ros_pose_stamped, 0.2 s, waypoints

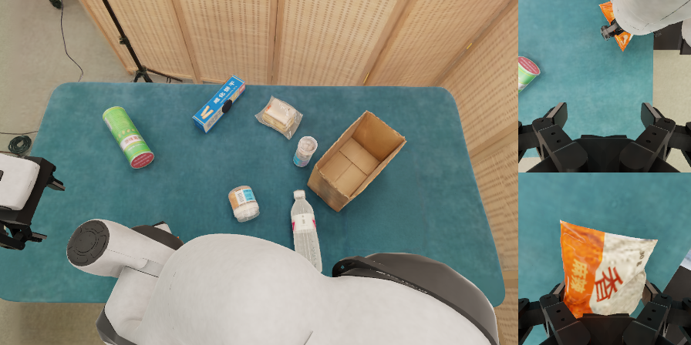R 249 256 47, -3 0 -100, -86 -52 2, 77. L 310 391 296, -2 1 -100, -100 -1 2, 85. Camera 228 -4 817, 36 4 -93, 11 -99 0
right_pose: {position: {x: 0.2493, y: 0.2559, z: 0.0474}, orientation: {x: 0.871, y: -0.491, z: -0.011, w: 0.008}}
right_gripper: {position: 0.0770}
left_pose: {position: {x: 0.3097, y: 0.3908, z: 0.2957}, orientation: {x: 0.710, y: -0.704, z: -0.010, w: 0.003}}
left_gripper: {position: 0.0849}

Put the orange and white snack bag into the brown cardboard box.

right_pose: {position: {x: 0.2617, y: 0.2354, z: 0.1222}, orientation: {x: 0.843, y: -0.539, z: -0.001, w: 0.000}}
left_pose: {position: {x: 0.3098, y: 0.3908, z: 0.2958}, orientation: {x: 0.710, y: -0.704, z: -0.009, w: 0.003}}
